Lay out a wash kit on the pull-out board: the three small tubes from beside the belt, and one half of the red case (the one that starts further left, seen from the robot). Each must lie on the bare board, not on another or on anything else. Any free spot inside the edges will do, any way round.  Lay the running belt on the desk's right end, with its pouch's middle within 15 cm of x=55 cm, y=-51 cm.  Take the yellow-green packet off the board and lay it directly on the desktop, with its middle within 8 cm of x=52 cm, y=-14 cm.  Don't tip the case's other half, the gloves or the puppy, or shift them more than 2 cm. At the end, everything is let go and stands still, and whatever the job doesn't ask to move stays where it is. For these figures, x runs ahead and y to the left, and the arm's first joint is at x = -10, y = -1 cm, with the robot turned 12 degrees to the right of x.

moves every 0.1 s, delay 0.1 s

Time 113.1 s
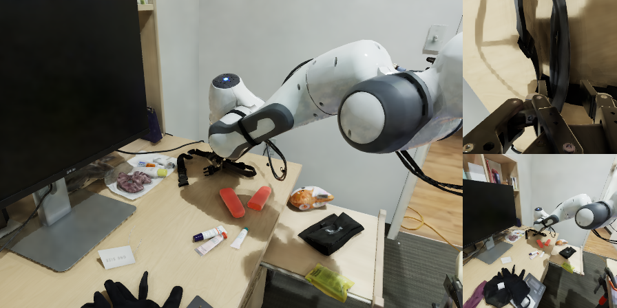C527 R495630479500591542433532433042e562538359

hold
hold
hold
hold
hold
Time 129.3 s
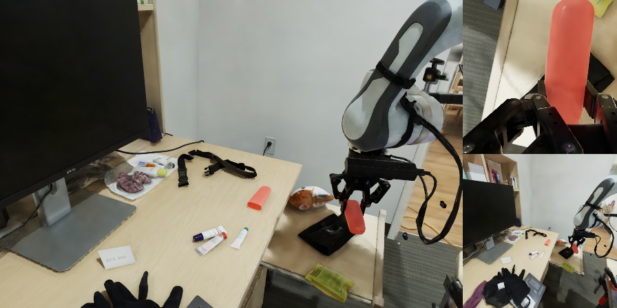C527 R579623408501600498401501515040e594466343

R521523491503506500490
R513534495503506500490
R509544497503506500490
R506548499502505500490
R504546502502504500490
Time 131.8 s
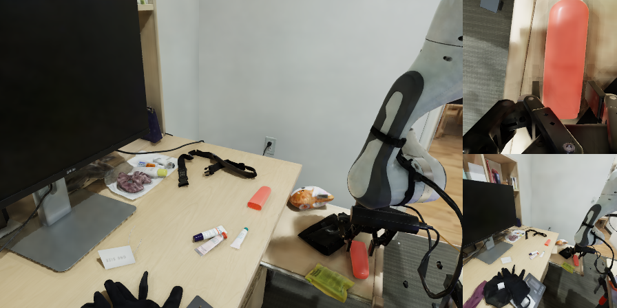C527 R587651404500600500403500524051e593485359

hold
hold
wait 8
R500485499
R499471499
R496458495500495500537
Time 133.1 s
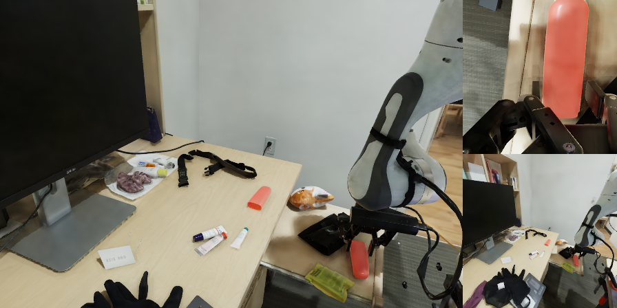C527 R587650405500600501403500524051e593484359

R493450488499489500537
R489453480498482499535
R487458475497477499525
R485468471497474499515
R485476470497472499506
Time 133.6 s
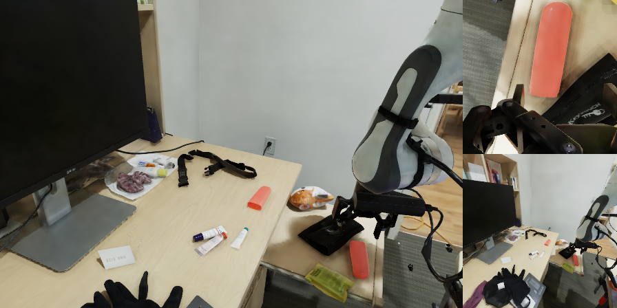C527 R583638404500600503400500509085e593475352

R485483471497472499500
R485487472497471499500
R485490473498471499500
R485491475498471500500
R485492476499472500500
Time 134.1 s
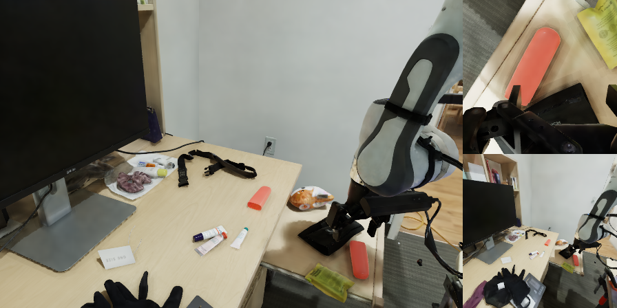C527 R575634395500600501404501473087e592470347

R484493477499472500500
R484494478500472500500
R482494478500471500500
R482496478500473500500
R485496480500475500500
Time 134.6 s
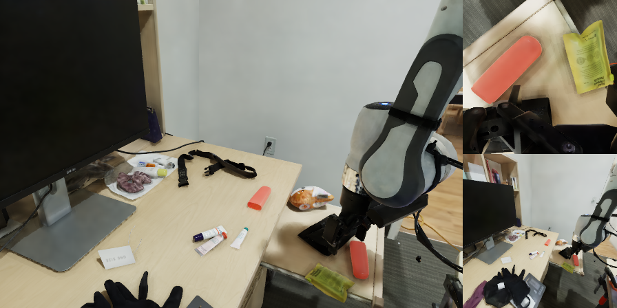C527 R568634388500600500418500443087e589469346

R488496483500479500500
R492497487501482500500
R495498490501486500500
R497500492501488500500
R497501493501489500500
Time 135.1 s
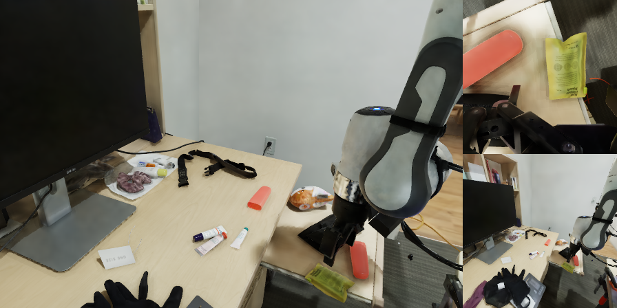C527 R563635383500600500429500430087e586469345

R497502493500489500500
R497503493500489500500
R498503495500491501500
R500503497500494501500
R502503498500495501500
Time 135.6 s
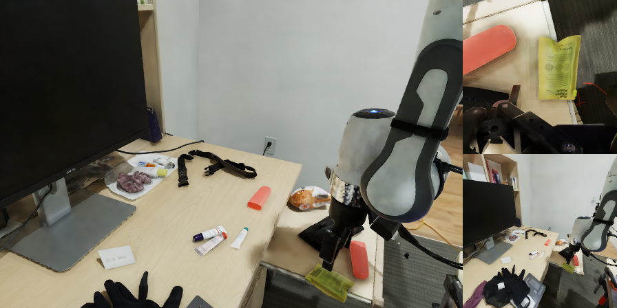C527 R561635381500600500435500424087e585469345

R502502499500496500500
R502502499500496500500
R502502499500497500500
R502502499
hold
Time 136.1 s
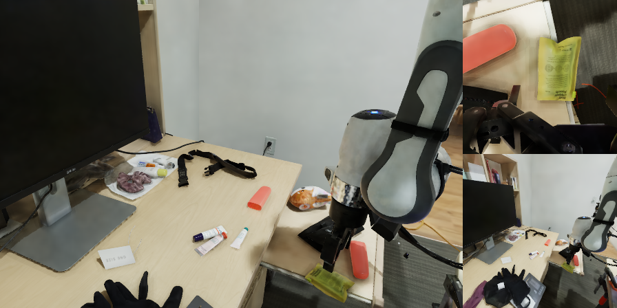C527 R562636380500600500438500422087e585470345

hold
hold
hold
hold
R501509500
R502519500
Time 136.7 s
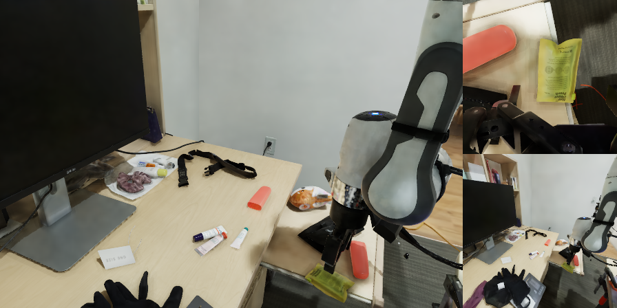C527 R562636380500600500438500421087e584471346

R501530499500502500500
R500538500
R498539502
R497537505500503500500
R497529506501503500500
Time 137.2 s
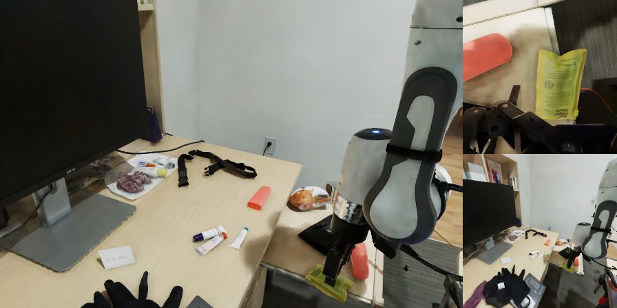C527 R563645378500600500439500421087e580477350

R496522507501504500500
R496514506501504500500
R496509506500504500500
R496506505500505500500
R497504505500505500500
